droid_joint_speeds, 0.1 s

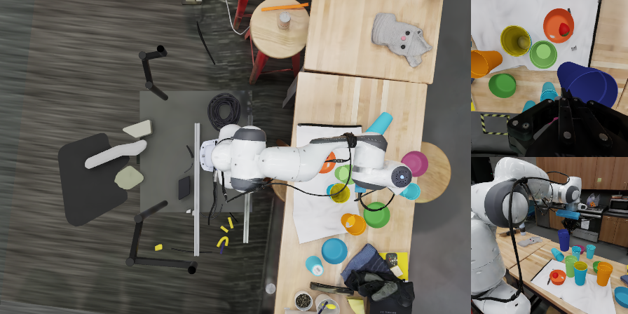R joints -2 -4 -4 -108 3 106 -5, 548 -42 328, 1 7 -100, 3 100 7, 3. Camera 54 -4 2015, -2 0 -100, 100 0 -2

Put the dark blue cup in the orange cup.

[-0.22, 0.15, -0.26, 0.21, 0.02, -0.10, -0.43, 1.00]
